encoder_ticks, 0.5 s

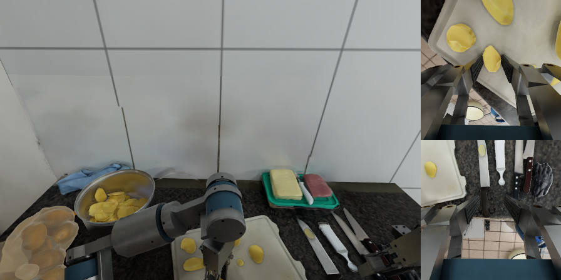R joints 158 -50 -100 -125 95 149 67, 289 -388 140, 26 0 -97, 0 -100 1, 52. L joints -133 -115 162 -85 -38 116 -145, 324 -24 21, 0 -1 -100, 83 -56 0, 38. Torso joints 62. Base. Camera 43 4 641, 87 -2 -50, -2 -100 0
3848,1480,909,621,3124,3740,2810,52,534,744,3894,1083,1611,3363,393,38,62,0,0,2048

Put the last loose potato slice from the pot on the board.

3848,1480,909,621,3124,3740,2810,54,534,744,3894,1083,1611,3363,393,51,62,0,0,2048
